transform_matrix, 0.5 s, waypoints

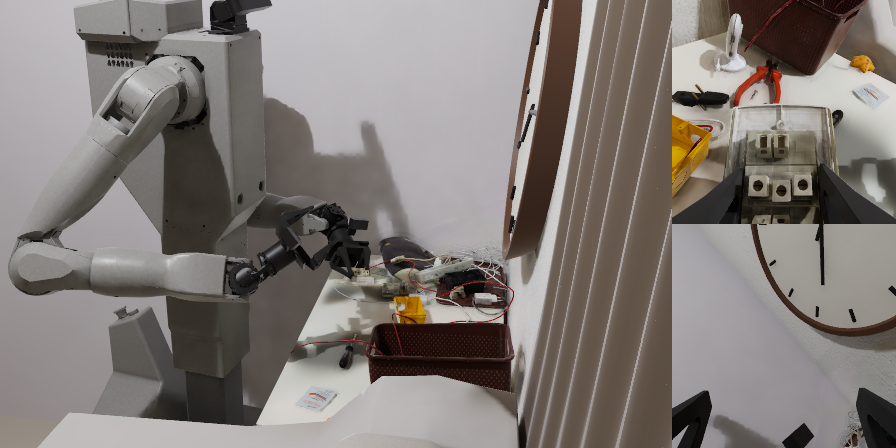R 382 -146 301, 61 64 47, 72 -19 -67, 89. L 421 -2 129, 60 -72 -35, -70 -69 20, 46. Camera 970 -1651 895, -32 88 -34, 94 35 0
right matrix: 0.345 0.715 0.608 0.382 -0.745 -0.185 0.641 -0.146 0.571 -0.674 0.469 0.301; gripper: 0.089
left matrix: 0.389 -0.698 0.601 0.421 -0.123 -0.686 -0.717 -0.002 0.913 0.205 -0.353 0.129; gripper: 0.046

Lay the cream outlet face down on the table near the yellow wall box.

right gripper: 0.090
left matrix: 0.499 -0.632 0.593 0.426 -0.363 -0.774 -0.519 0.004 0.787 0.043 -0.616 0.075; gripper: 0.032
